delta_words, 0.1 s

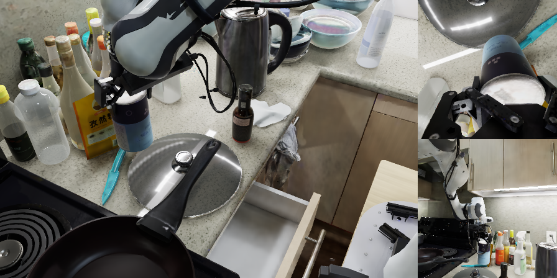R -170 511 666, -14 97 18, -76 2 -65, 85. Camera 669, 0 68 74, 100 0 0

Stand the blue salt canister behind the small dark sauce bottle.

R right 33 up 5 away 24 tipaway 1 ccw 7 tipleft 1 close 40
